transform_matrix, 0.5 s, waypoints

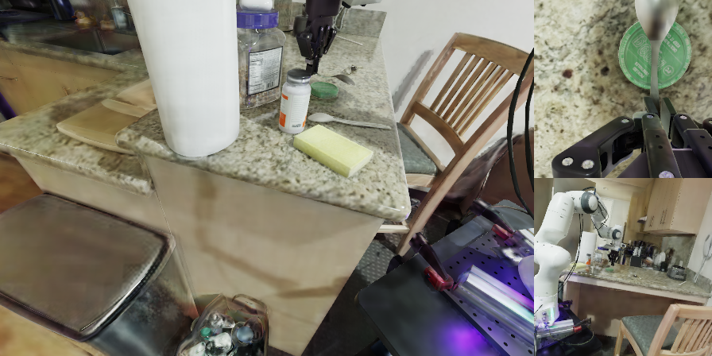R 603 164 49, 0 -1 -100, -32 95 -1, 11. Camera 100 571 238, 64 -38 -66, -47 -88 6
matrix: -0.949 -0.316 -0.002 0.603 -0.316 0.949 -0.009 0.164 0.005 -0.008 -1.000 0.049; gripper: 0.011

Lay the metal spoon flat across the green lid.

matrix: -0.949 -0.314 0.000 0.605 -0.314 0.949 -0.007 0.168 0.002 -0.006 -1.000 0.030; gripper: 0.000
